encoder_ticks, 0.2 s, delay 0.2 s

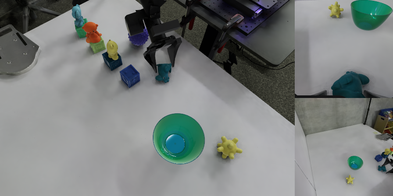R joints -22 147 86 -34 -61 -99, 422 -30 23, 28 83 -48, 95 -30 5, 71. Camera 756 258 627, -29 -34 -89, -75 66 -1
1802,3719,3028,1662,1354,926,71

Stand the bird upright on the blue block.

1755,3697,3064,1544,1356,838,71
